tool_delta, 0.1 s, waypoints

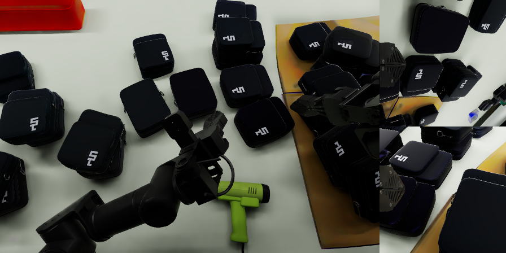R 325 629 335, -35 82 45, 49 57 -66, 0. L 78 594 281, 26 60 76, 79 -58 19, 0. Camera 779, 0 92 39, 100 0 0

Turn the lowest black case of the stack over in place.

R521515497497501501500 L467512513504501498500
